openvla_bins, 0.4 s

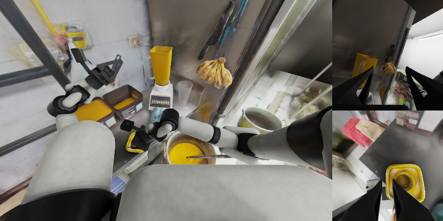R -151 161 498, -67 54 50, 13 -58 80, 24. L -180 -186 412, 78 -62 1, 34 42 -84, 74. Base. Camera 544, 1 -69 -72

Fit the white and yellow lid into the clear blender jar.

129 136 138 130 128 128 64 128 128 128 128 128 128 210 128 128 128
